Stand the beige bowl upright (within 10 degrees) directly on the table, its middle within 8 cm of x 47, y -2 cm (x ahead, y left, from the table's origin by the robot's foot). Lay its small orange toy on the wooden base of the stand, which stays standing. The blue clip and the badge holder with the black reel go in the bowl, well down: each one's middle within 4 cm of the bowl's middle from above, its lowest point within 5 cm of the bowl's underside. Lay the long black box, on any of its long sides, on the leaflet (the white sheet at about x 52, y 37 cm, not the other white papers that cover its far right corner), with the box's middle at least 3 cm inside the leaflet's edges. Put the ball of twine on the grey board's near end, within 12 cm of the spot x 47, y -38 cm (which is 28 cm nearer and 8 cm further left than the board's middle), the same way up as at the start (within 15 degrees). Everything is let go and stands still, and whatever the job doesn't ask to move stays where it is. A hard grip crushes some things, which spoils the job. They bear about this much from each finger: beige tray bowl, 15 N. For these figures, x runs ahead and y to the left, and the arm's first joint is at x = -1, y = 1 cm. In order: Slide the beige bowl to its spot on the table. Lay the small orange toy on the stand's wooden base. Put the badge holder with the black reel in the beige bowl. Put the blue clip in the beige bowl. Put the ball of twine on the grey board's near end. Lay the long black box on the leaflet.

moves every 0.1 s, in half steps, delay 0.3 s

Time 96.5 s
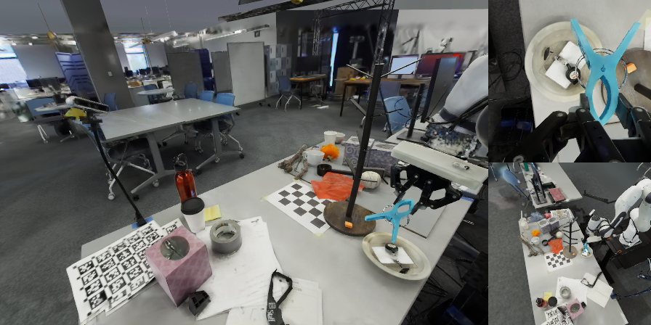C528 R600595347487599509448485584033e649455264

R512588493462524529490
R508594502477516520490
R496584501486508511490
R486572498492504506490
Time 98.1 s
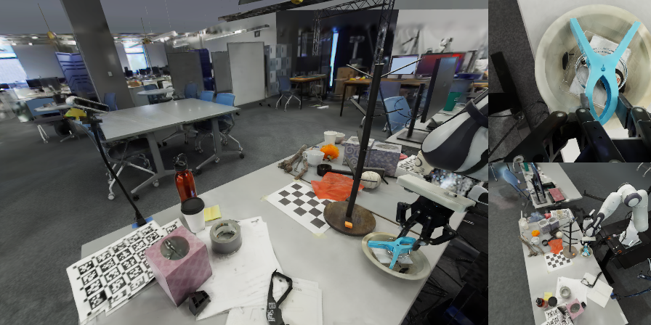C528 R608624344465593487467501594033e649469290

R494494492499502498507
R496492493
R498492493
R500492494
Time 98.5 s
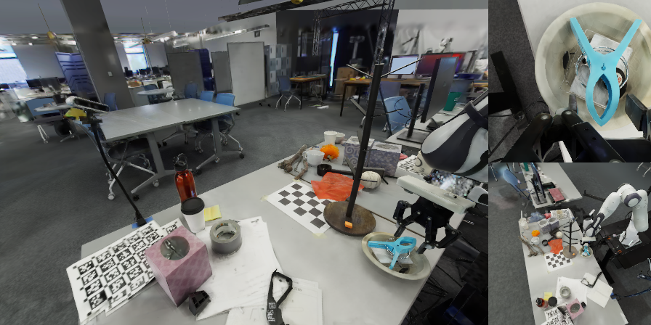C528 R608625344466593487467501595056e649470290

R504492495
R504492495
R503494497
R503494497
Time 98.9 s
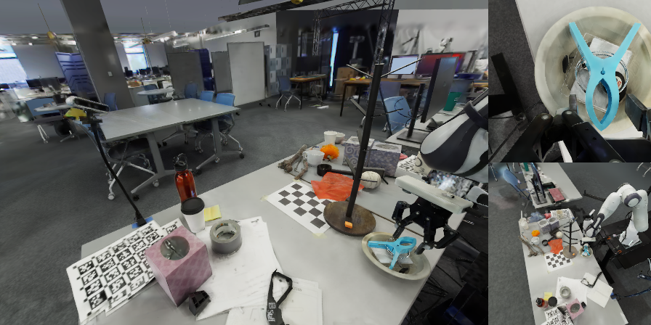C528 R607625344466593487469501595056e648469290

R506468493
R509440490499498498500
R525410501505484497506
R540388512511470499506
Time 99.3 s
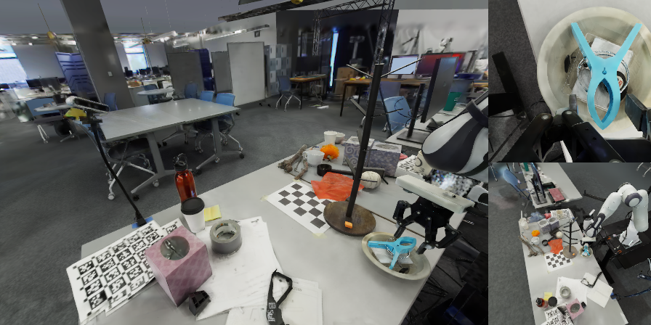C528 R608624343467593487468501595056e649468288

R565376527519450499516
R585372537526436497510
R596376543528426496518
R600380544528424496510
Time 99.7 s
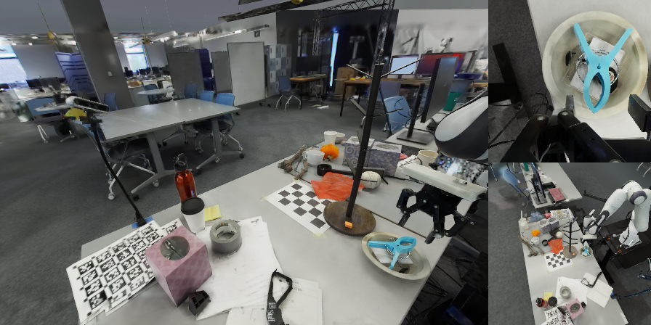C528 R611613345470595489460498592063e651463281

R584404535524434497513
R567424528519444499500
R536458519510464501500
R513486512506480502500
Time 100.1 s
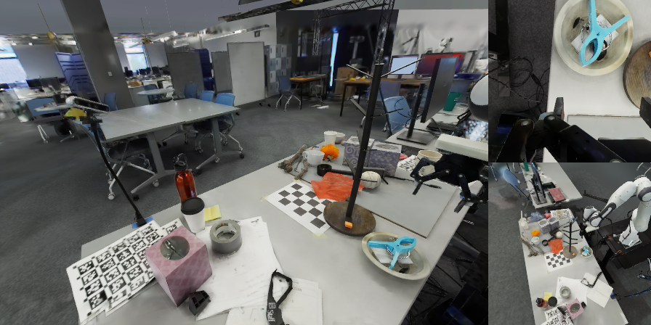C528 R624594353476597495432487572083e655456268

R502502507501488502500
R501508504499492502500
R501508504499492502500
R500508506499494502500
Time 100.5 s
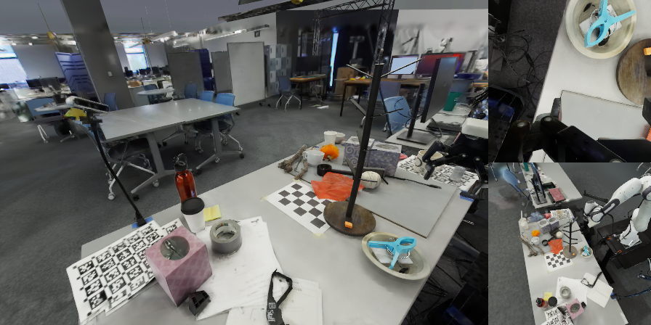C528 R629587355478597498421483559087e657454262

R500506506499494502500
R500506506499494502500
R500506506
R500506506
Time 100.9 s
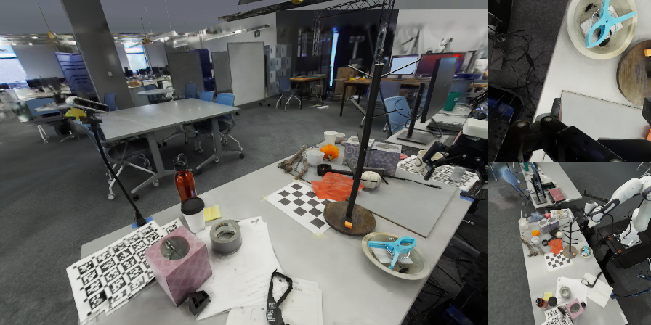C528 R629587355478597498421483559087e657454262

R500504508
R500502508
R499500510
R498498508
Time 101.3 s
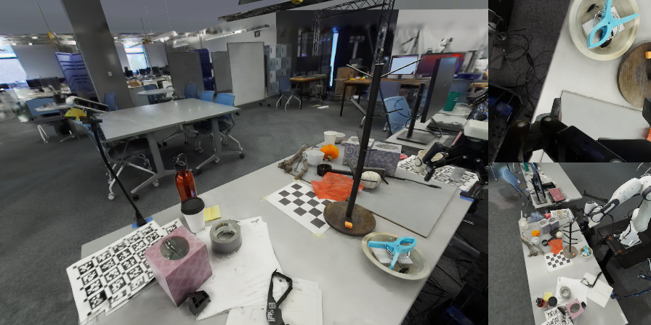C528 R630587355478597498419483556087e657454262

R497498503
R496498499
R497498497
R497498497
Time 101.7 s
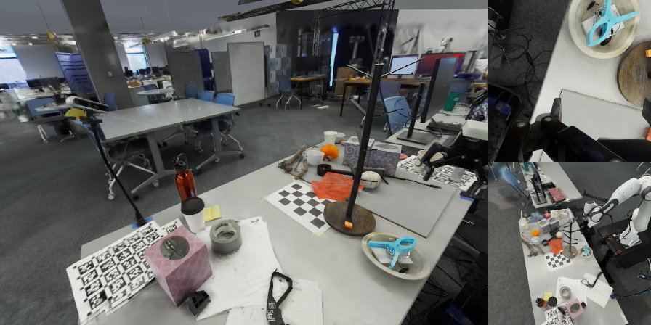C528 R630588356478597498419483556087e657454264

R497498497
hold
hold
hold
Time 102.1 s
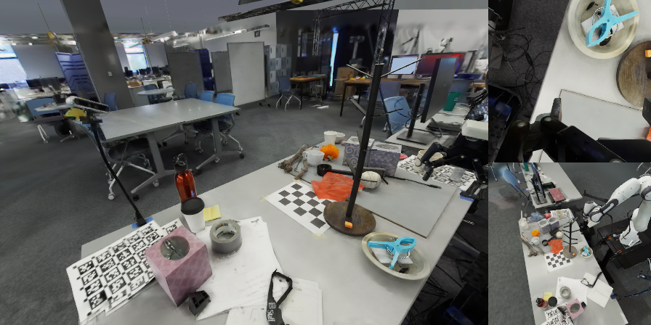C528 R630588356477597497419483557087e657454264

hold
R498500506499500502500e500502506
R498504529498504506500e499508525
R499514562499508510500e496520555
R504530601500512515500e490538591
R512550639499516516500e479558623
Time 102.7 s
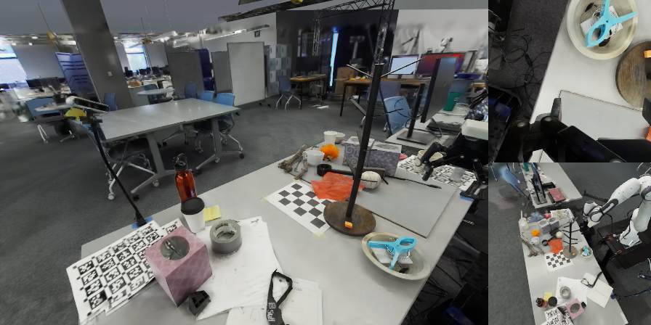C528 R629588356476597497420482557087e657455265

R522572667502516515500e465580648
R534590691505516510500e449602660
R543602704510512501500e434624662
R546604707516508494500e421640650
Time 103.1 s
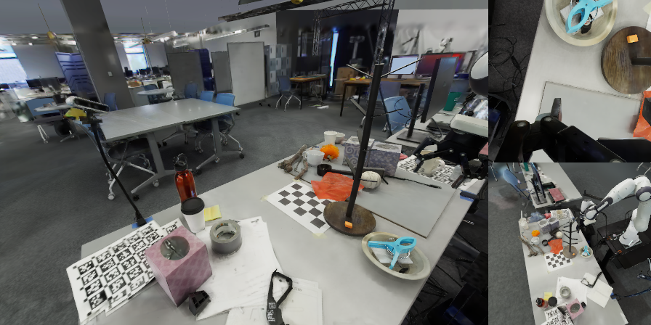C528 R630589369468595500426475562087e656458273

R543596704520500487500e411648632
R531582694524494482500e407652610
R515564677527488479500e410648588
R499548654525484478500e418634566
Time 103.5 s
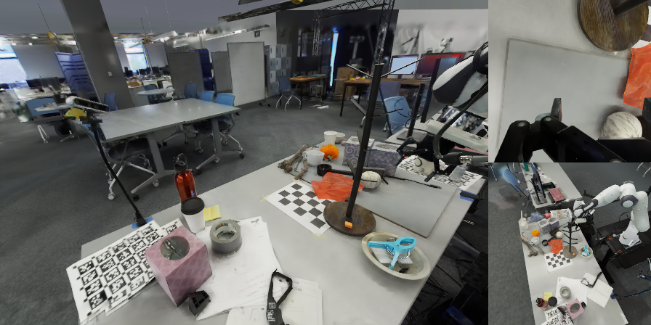C528 R637600395464593509432468566087e649472293

R489536624523482480500e432614547
R491526589515486484500e451588532
R499520554510490488500e471558521
R508514531505496491500
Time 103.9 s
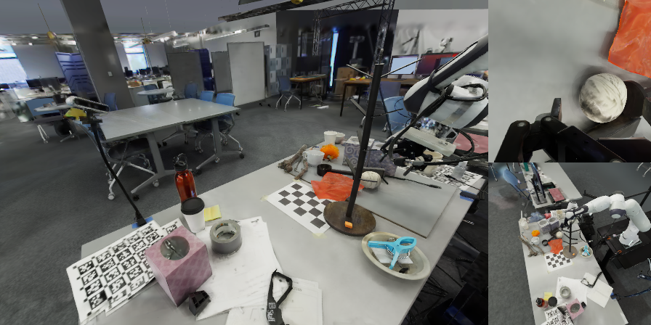C528 R638607419469593519427464559087e638489304

R514510517502498494500
R516506511
R515506506
R513506506
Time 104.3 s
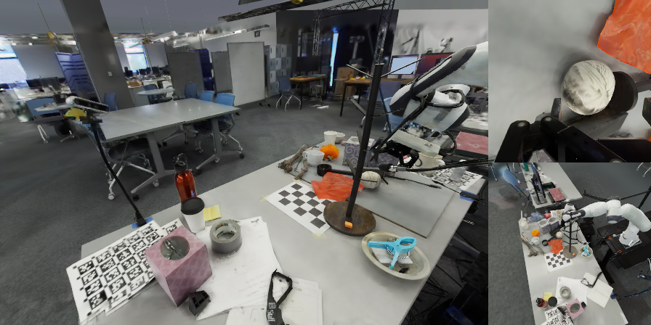C528 R636610426472593522423464553087e633497307

R510508503
R506506502
R502504501
hold
